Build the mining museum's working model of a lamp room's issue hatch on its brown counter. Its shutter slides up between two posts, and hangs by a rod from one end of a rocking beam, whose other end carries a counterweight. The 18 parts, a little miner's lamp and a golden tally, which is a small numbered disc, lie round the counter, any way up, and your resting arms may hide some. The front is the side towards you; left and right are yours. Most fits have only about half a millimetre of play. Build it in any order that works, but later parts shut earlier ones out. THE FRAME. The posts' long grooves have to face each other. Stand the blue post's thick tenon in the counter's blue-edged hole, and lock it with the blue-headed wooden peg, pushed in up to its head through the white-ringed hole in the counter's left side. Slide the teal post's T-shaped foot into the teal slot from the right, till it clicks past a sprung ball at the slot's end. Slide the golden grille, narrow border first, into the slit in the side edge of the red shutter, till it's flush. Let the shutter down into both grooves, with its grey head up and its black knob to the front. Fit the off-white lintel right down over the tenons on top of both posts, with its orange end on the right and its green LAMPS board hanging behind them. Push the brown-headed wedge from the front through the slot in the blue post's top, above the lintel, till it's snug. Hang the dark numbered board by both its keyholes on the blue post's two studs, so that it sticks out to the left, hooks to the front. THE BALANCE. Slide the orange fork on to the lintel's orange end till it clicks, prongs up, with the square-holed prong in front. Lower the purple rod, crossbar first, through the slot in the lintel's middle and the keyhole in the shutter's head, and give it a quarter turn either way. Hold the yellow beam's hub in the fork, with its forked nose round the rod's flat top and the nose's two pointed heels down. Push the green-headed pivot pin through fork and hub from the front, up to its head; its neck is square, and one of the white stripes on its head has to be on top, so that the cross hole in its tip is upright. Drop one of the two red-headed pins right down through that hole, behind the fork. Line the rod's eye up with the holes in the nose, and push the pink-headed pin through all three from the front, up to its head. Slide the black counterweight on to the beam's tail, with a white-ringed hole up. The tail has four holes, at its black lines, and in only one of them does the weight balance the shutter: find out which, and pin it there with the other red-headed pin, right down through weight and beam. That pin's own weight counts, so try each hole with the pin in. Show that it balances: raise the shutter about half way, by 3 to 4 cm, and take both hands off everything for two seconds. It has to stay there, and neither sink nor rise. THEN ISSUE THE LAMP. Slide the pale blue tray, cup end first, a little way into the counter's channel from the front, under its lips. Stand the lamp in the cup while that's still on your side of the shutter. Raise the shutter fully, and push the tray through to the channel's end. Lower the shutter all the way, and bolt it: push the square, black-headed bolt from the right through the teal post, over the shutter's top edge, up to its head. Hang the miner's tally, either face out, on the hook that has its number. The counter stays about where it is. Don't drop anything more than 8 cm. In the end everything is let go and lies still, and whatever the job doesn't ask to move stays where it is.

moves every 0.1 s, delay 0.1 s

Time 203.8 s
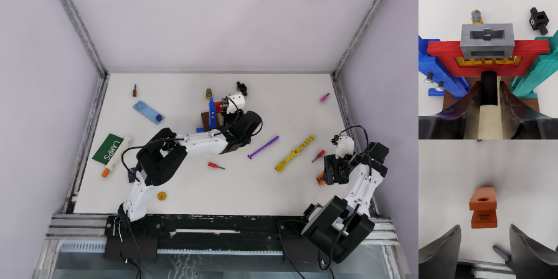C561 R606724339490586550599502516055 L513709400481526595598501519018

L500509500
L499509500
L500510500
L501511499
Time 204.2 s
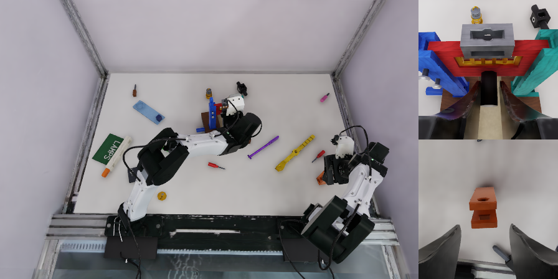C561 R606724339490586550599502516055 L513711400481526595598501519018

L502510500
L501510499
L501510499
L501508499
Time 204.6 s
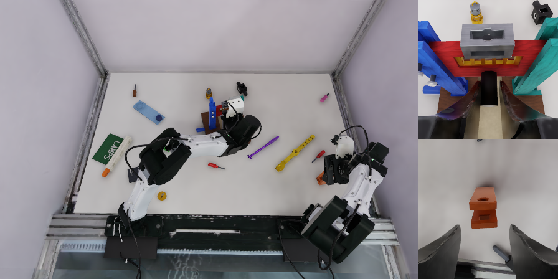C561 R606724339490586550599502516055 L513715400481526595598501519018

L502509500
L502510500
L501509499
L501509499
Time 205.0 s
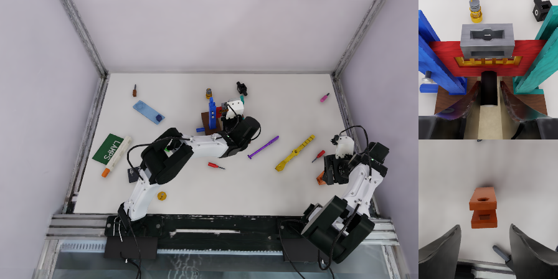C561 R606724339490586550599502516055 L513717400481526595598501519018

L501508499
L501509500
L502510499
L502510499
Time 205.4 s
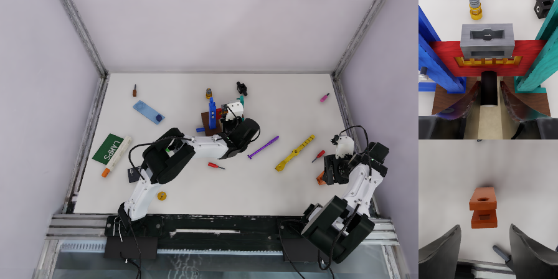C561 R606724339490586550599502516055 L513720400481526595598501519018

L501509499
L501509499
L502509499
L502509500
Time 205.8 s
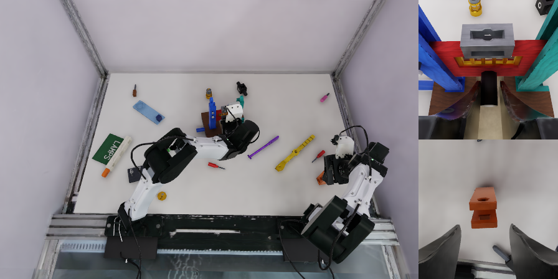C561 R606724339490586550599502516055 L513722400481526595598501519018

L502510499
L502509499
L501508499
L501509499
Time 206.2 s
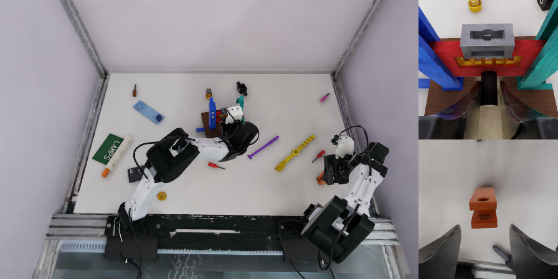C561 R606724339490586550599502516055 L513725400481526595598501519018

L502509499
L502509500
L502509500
L502509499
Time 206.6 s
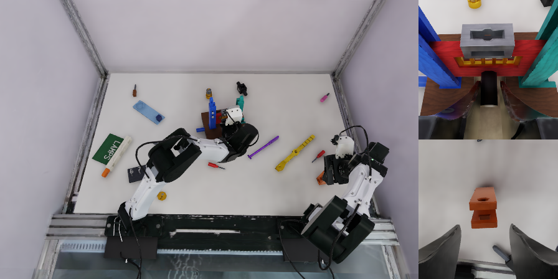C561 R606724339490586550599502516055 L513728400481526595598501519018

L501508499
L501508499
L501509499
L501510499
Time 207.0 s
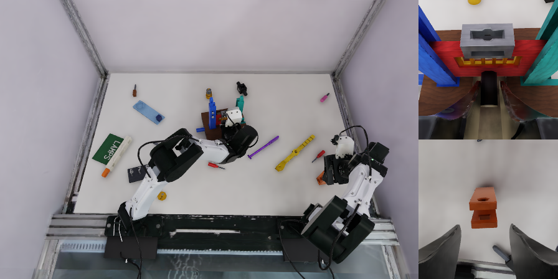C561 R606724339490586550599502516055 L513730400481526595598501519018

L501508499
L501505499
L500503499
L500503498
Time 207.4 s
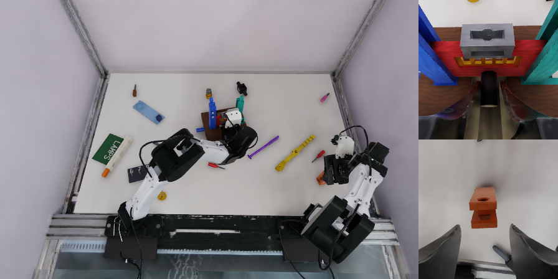C561 R606724339490586550599502516055 L513732400481526595598500519018

L500503498
L500503499
L500503499
L500503499
L500503499
L500503499
L499503499
L499503499
L499503499
L499503499
L500503499
L500503499
L500503499
L499503499
L499502500
L499503500
L499502499
L500502499
L500502499
L499502499
L499502500
L499502500
L500500500500500500523
L501498500500500500523
L501498500501500500521
L501495501501500500505
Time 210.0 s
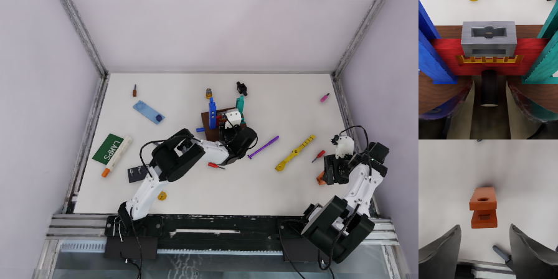C561 R606724339490586550599502516055 L513732400481525595598499520034

L501497501500501501505
L501497501
L501497501
L501497500
L501497501
L501497501
L499495492499499502500
L497494482497498504500
L500481470497499504500
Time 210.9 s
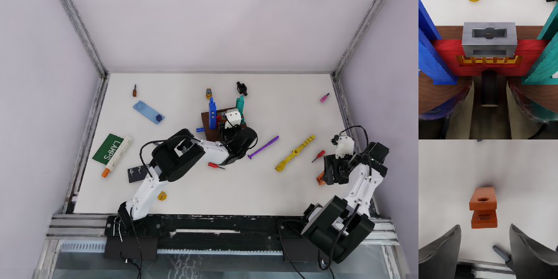C561 R606724339490586550599502516055 L513732400481525595598497521037

L502468459497500506500
L494450454498500507500
L485433456501499505500
L485434474505497500500
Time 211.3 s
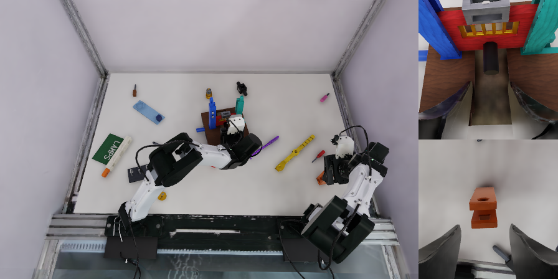C561 R606724339490586550599502516055 L513729387483533593598508515040

L478427481506497498500
L471429480505498499500
L461439482501498504507
L458442488500498505507
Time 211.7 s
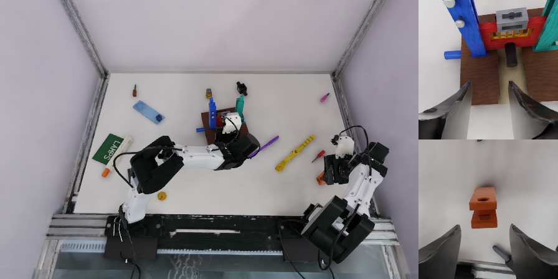C561 R606724339490586550599502516055 L505715381482533592598511515042

L461450495499498505505
L456468503495498509500
L452480509491498513500
L461484510492498511500
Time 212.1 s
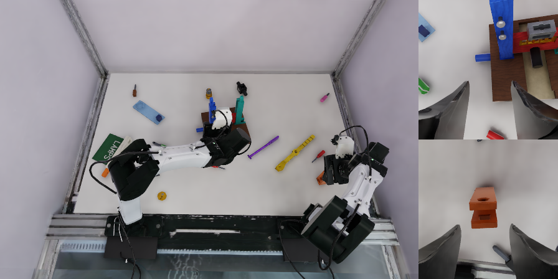C561 R606724339490586550599502516055 L496707380479536591597517516046

L463487510491500512500
L464487509489501512500
L472484508493501508500
L469484509491501508500
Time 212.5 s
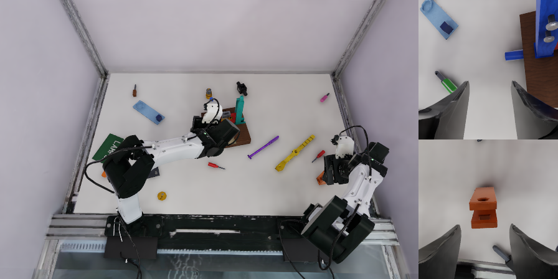C561 R606724339490586550599502516055 L483711383470546584593534514046

L466484511490501508500
L473482509493501506500
L470482510491501506500
L470483511490502507500
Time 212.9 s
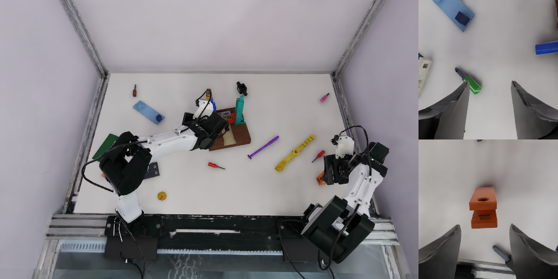C561 R606724339490586550599502516055 L471715385462555574588547510046

L478481510493503505500
L475482512491502505500
L471485512489502505500
L478484512492502503500
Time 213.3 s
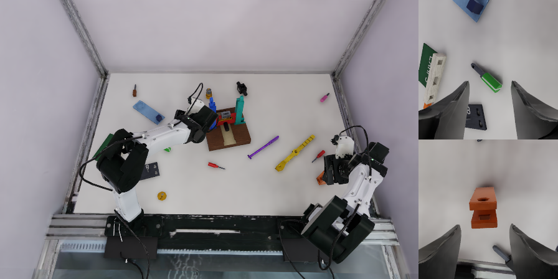C561 R606724339490586550599502516055 L462717385459563566585553502046

L474489511489503504500
L471494509486503505500
L479492509490504504500
L475494508488504503500
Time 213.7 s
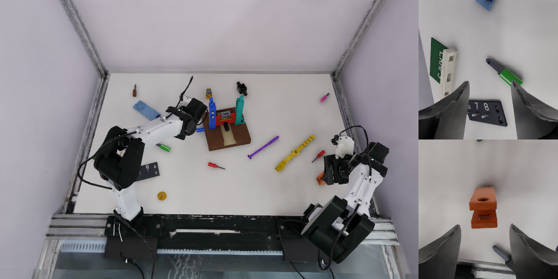C561 R606724339490586550599502516055 L451719386455572553582557492046

L470495507486504502500
L476493508489503501500
L473494507487503501500
L471495504485504500500
